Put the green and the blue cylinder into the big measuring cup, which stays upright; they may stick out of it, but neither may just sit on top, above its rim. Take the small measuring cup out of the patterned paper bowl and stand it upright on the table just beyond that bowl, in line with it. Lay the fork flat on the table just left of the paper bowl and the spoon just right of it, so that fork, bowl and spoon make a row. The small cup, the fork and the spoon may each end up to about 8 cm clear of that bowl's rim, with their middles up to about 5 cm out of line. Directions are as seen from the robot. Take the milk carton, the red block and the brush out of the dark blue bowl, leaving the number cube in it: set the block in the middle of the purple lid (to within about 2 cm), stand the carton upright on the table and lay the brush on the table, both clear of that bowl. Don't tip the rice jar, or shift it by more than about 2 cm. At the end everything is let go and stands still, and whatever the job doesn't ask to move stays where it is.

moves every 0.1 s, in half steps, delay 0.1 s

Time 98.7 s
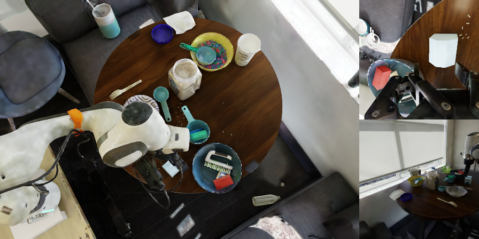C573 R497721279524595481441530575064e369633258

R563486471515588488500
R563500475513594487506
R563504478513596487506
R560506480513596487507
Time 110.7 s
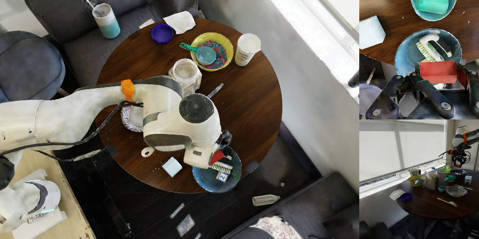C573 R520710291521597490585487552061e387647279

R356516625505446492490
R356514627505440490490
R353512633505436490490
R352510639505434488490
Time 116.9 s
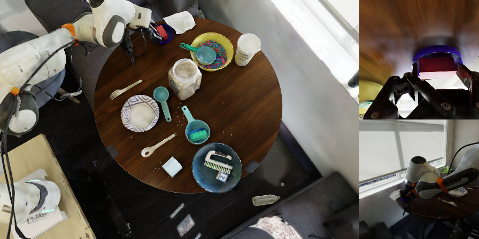C573 R477739422548585523456501590074e376667313

hold
hold
hold
hold
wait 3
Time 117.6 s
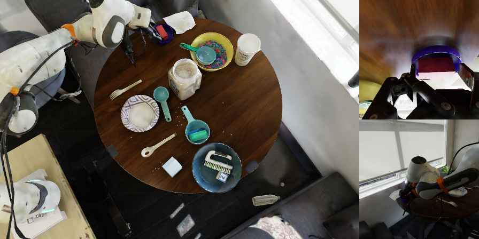C573 R476739423548585523456501590074e375666312

R500482498
R496466496
R488434479
R480410460
R472410408500508502500
R462420365499512506500
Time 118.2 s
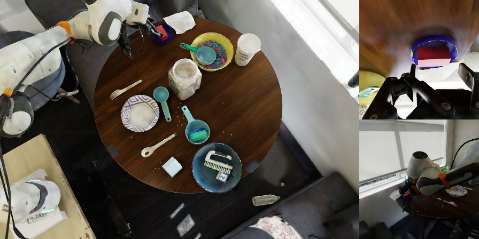C573 R475729421550583525456500590074e373660308

R456442324501516510500
R450462306505520511500
R447474299507522513496
R445480299511522513500
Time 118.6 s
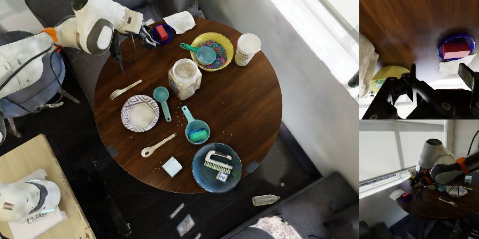C573 R473720396549585520465498593073e367645292

R455482302513524513494
R468478306513524513500
R492478308515526512500
R514476314515526512500
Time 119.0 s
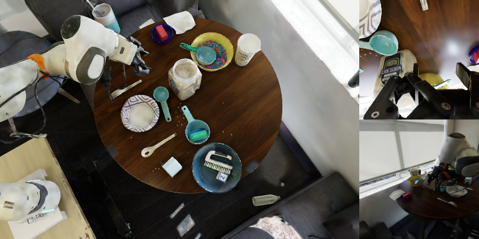C573 R469718367546587518476493597067e363635270

R543476322515528510496
R565476328515530510500
R588478336513532507494
R603480346511530507500
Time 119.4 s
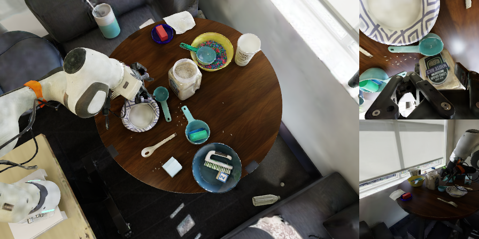C573 R476716340544588517492485599062e362632254

R616484355511530507495
R625484364511528509500
R635482369509528507495
R646480373508528505500
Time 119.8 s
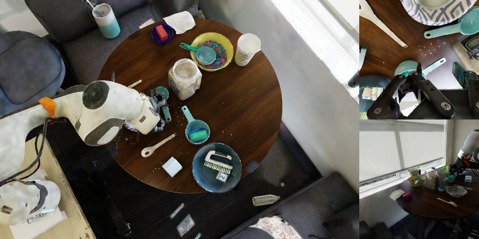C573 R490716317540590517507478597056e363632251

R652480375504528502500
R654482376500526504500
R656488376498524504500
R658490376498522504500
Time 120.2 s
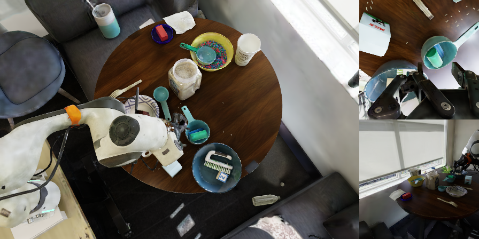C573 R507716296540590517520473594054e369634257

R648510391496518504495
R637528406496514504495
R606550445494508501500
R583566475494504501500
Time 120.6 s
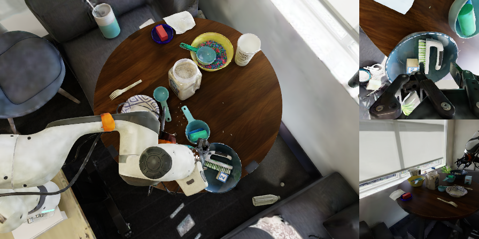C573 R523719278539591514529474592049e379638266

R558558500
R547542511
R541516512
R537498510
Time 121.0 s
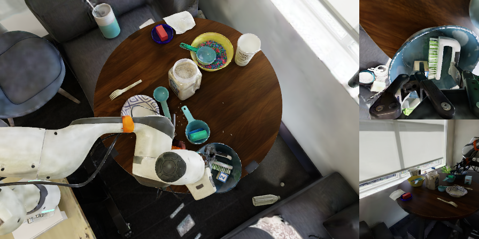C573 R526729278537592511531477592049e385642271

R535488508503498494500
R533486508503498494500
R530488505
R522494504
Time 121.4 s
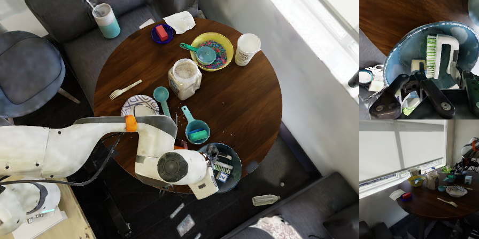C573 R529728278539591512530475592049e387643271

R512500505
R504502504
hold
hold
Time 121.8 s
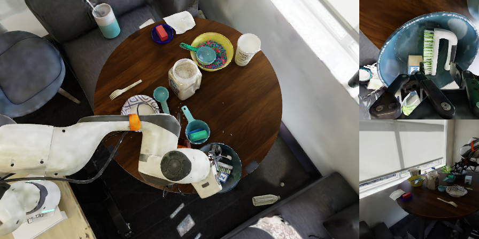C573 R531728279540591512529475592049e388644272

R496498500
R496498500
R496498500
R496498500
R496498500
R496498500
R496498500
R496498500
R496498500
R496498502
R496498502
R496498502
R496500500
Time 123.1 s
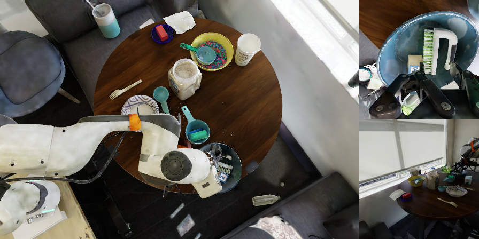C573 R531728279540591512529475592049e388644272

R496502500
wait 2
R498514500
R498528500498500500500
R498538502
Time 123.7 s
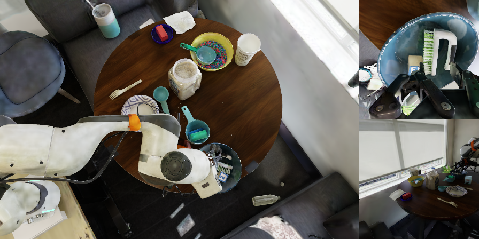C573 R530728278539591512530475592049e388644272

R502542502496500500500
R506540501
R512536499494500495500
R514532498496502496500
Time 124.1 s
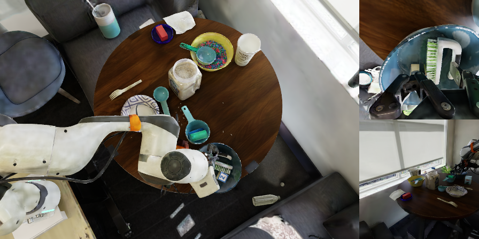C573 R528733279537592512530476592049e389645273

R516530498497502494500
R516524498497502494500
R517524496497500494500
R514524498
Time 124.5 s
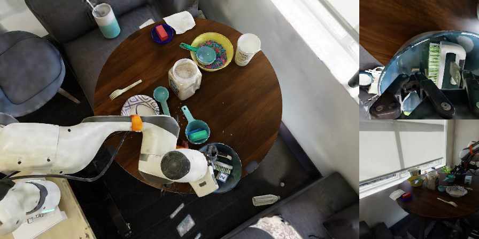C573 R528736279537592511530477592049e389645273

R515520496
R515516496
R517512496
R516510498
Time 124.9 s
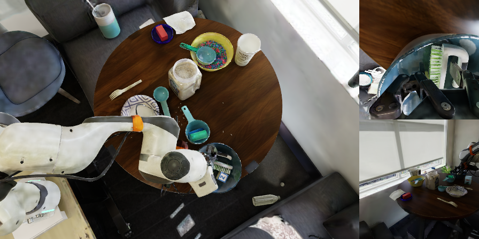C573 R528738279537592511530477593049e390646274

R516510498
R512510497
R508508499
R506502499
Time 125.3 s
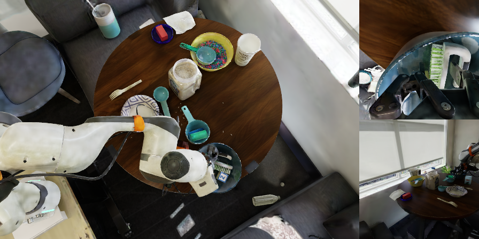C573 R530739279539591510529477593049e390646274

hold
R502496500
R502494500
R502494502
R502496502
hold
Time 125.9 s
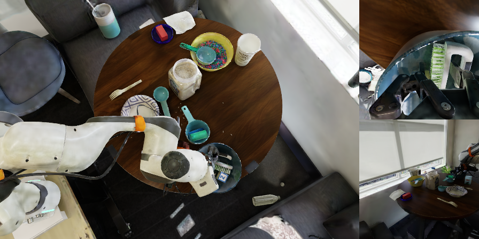C573 R530739279540591510529477593049e391647274

hold
hold
hold
R498500500500500502460
R498500500500500502460
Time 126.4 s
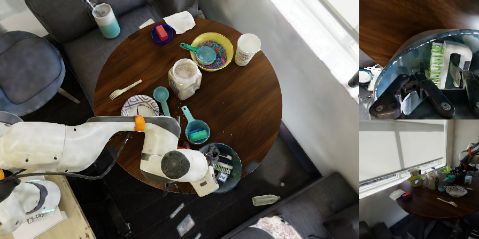C573 R530739279540591510529477593045e391647274

R498500500500500502460
R498500500500500502466
R498500500500500502473
R498500500500500502473
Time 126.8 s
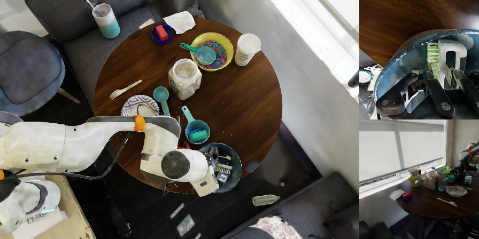C573 R530739279540591510529477593027e391647274

R498500500500500502473
hold
hold
hold
